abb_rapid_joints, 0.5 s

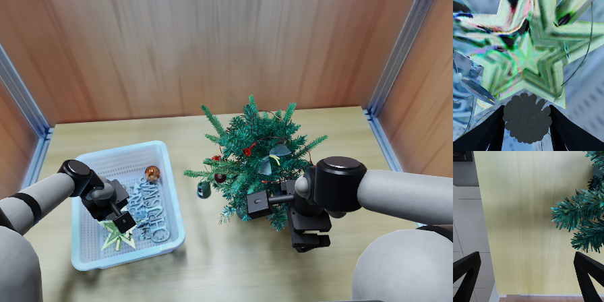R joints -54 74 -76 -142 -6 57 -57, 294 -171 258, -2 1 -100, 100 2 -2, 89. L joints -35 32 -51 -56 -63 -26 -49, 463 286 27, 7 12 -99, -65 75 5, 40. Camera -17 -12 882, 63 -3 -78, -3 -100 1
T_ROB_R: MoveAbsJ [-54.3,74.0,-75.6,-142.4,-5.6,57.3,-57.3], vmax, fine, tool0;
T_ROB_R: g_MoveTo 88.8;
T_ROB_L: MoveAbsJ [-35.1,32.0,-51.0,-55.8,-63.3,-26.1,-48.7], vmax, fine, tool0;
T_ROB_L: g_MoveTo 40.4;

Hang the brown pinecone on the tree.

T_ROB_R: MoveAbsJ [-52.7,78.4,-77.2,-142.7,-6.2,53.2,-54.3], vmax, fine, tool0;
T_ROB_R: g_MoveTo 89.4;
T_ROB_L: MoveAbsJ [-36.9,36.5,-54.5,-62.4,-58.1,-24.2,-51.2], vmax, fine, tool0;
T_ROB_L: g_MoveTo 30.2;
